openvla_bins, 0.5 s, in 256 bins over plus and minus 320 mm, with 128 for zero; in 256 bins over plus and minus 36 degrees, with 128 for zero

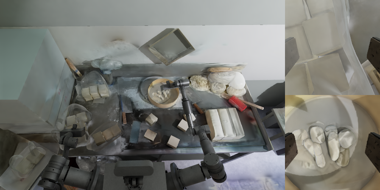R 220 -66 1521, -12 6 99, 98 -17 13, 78. L -503 268 1299, -5 -2 100, 100 -3 4, 78. Camera 1400, 1 -52 -85

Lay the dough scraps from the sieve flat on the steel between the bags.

133 138 146 130 124 128 254 128 128 128 128 128 128 255
